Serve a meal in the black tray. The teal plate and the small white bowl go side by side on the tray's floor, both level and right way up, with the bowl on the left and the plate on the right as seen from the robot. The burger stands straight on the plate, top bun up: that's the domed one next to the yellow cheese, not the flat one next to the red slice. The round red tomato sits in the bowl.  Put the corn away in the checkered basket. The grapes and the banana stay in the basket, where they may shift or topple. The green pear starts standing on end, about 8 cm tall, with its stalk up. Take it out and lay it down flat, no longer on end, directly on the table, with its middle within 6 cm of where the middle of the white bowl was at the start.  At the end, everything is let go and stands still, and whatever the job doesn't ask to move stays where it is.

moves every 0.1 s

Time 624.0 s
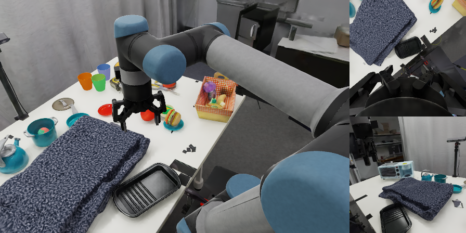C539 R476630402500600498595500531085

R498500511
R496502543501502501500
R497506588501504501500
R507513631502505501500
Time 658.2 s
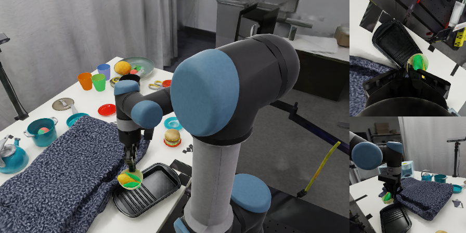C539 R463685410500597474497474403004

R500511500
R500515500
R500514500
R500514500
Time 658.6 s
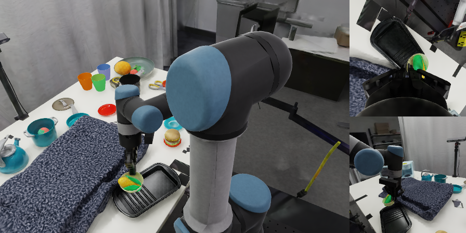C539 R463690410500597474497474403004

R500515500
R500515500
R500515500
R500514500
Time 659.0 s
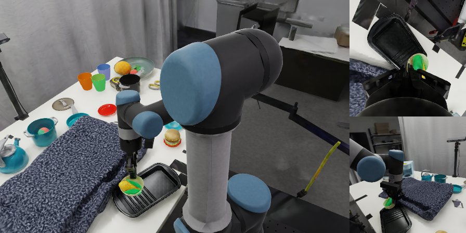C539 R463695410500597474497474403004

R500515500
R500515500
R500515500
R500514500
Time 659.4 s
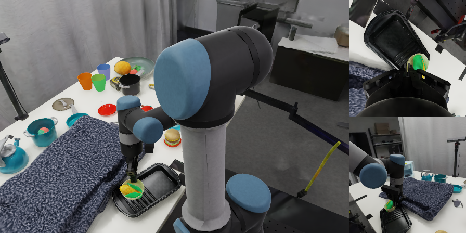C539 R463701410500597474497474403004

R500514500
R500515500
R500515500
R500513500
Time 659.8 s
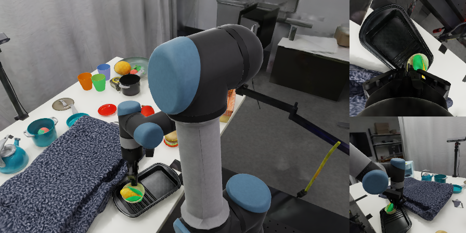C539 R463706410500597474497474403004

R500511500
R500507500
R500505500
hold
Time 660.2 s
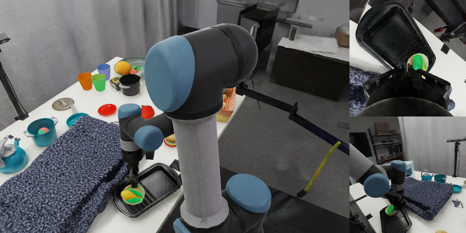C539 R463708410500597474497474403004

hold
R500500500500500500514
R500500500500500500512
R500500500500500500512
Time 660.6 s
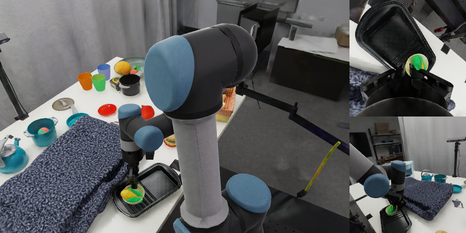C539 R463708410500597474497474403015

hold
R500494501
R500489503
R500485504
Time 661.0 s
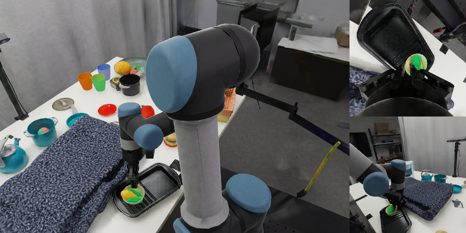C539 R463706410500597474497474404016

R500484505
R499483504
R499483504
R499483503
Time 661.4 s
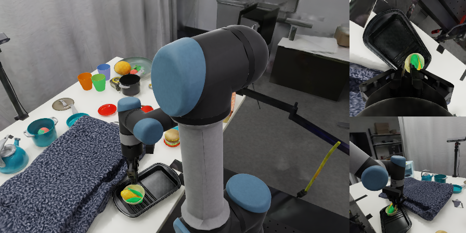C539 R463701411500596474497474404016

R499483503
R499482503
R498482503
R499482503501500501534
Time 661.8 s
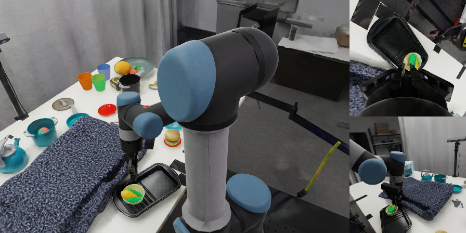C539 R463696411500596474497474404016

R498482503501500501534
R499488502501500501534
R498493502500500500522
R499497502500500500509
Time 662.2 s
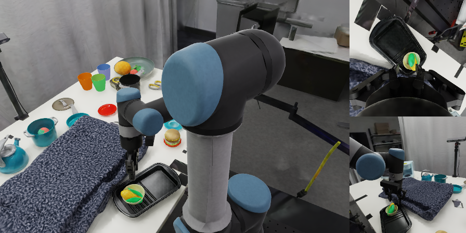C539 R463693411499596474497474404050

R499497502
R499498502
R499498502
R499499501
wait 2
R500497509
R504491534501502501500
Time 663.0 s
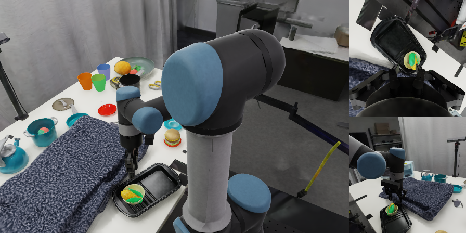C539 R463692413499597474497474404050

R512483569501503502500
R526475603501505503500
R545469626500505504500
R568464637501506504500
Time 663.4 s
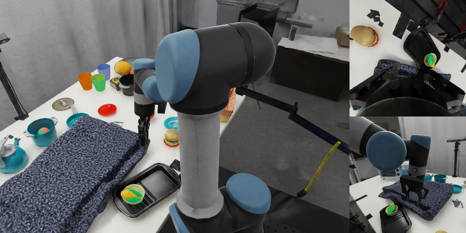C539 R474682450494597475493475403050

R552477590500504503500
R566476585501504502500
R583474584501504503500
R575477575501504502500
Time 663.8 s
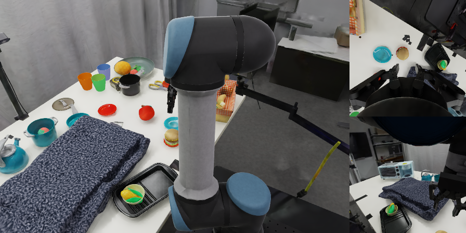C539 R500672483489597478488476404050

R577480560500504502500
R578480551500504502500
R596476558501504503500
R564486532501502502500
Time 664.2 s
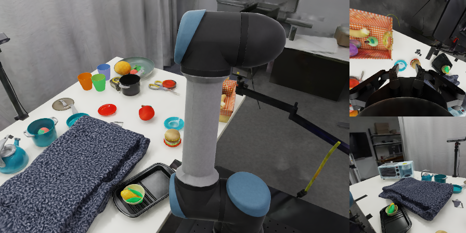C539 R528664502485597479485477404050

R530495513
R508500503
R501502500
R501502500
R501503500
R501503500
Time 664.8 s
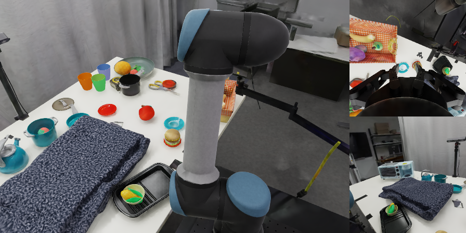C539 R533663503485597480485477404050

hold
hold
hold
R505507510500504502500
R518524535502512508500
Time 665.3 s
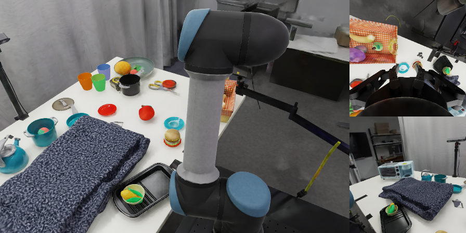C539 R534665506483596480482477404050

R537545565505522514500
R554559581507527519500
R560558575507526518500
R547542552505519513500
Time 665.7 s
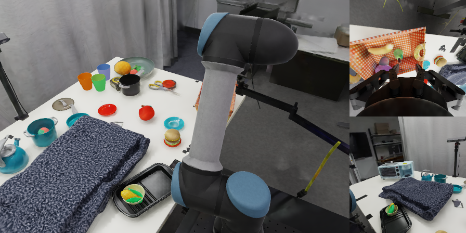C539 R552684531459591496459478411050

R524520525503510506500
R506505507501503502500
hold
hold
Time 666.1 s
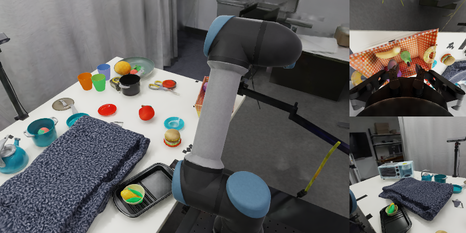C539 R556687534456590500455478413050

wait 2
R497503500
R494508500
R491512499
R490513499
R490514498
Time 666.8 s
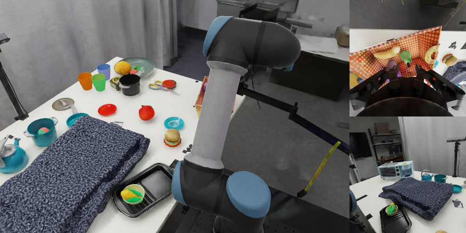C539 R554690535456590501455478413050

R490515499
R490516498
R490516499
R490516498
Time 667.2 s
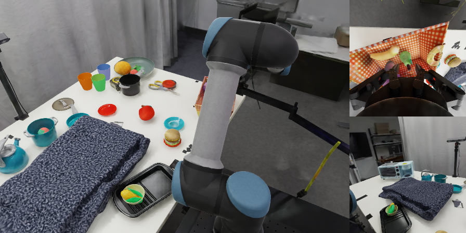C539 R551695535456590501455479413050

R490516498
R490515498
R490514498
R491511498
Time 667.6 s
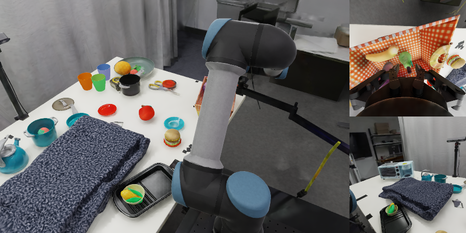C539 R549699535456590501455479413050

R492510498
R494509498
R494509498
R495506498499500500460
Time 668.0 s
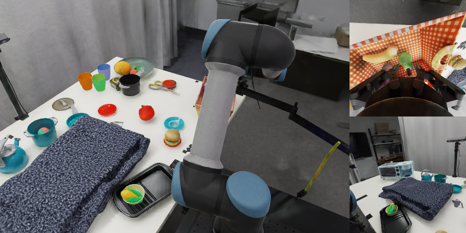C539 R548702535456590501455479413050

R495503499499500500460
R496502498499500500460
R496501499500499500466
R497501499500499500480
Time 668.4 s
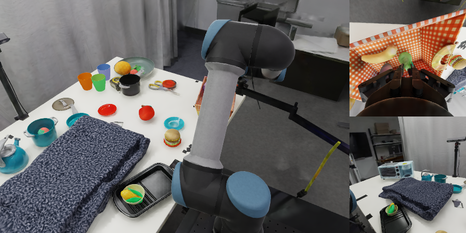C539 R548702535456590500455478413019

R497501499500499500481
R499496499500500500481
R501491499
R503486500
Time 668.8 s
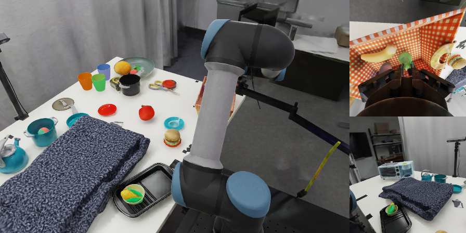C539 R547701534456590500455478413019

R504484500
R504482501
R504481501
R504481502
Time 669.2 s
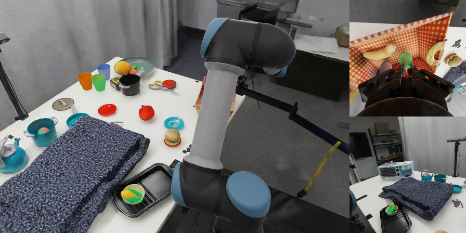C539 R548696534456590499455477414019

R505481502
R505481502
R505480502
R504480502
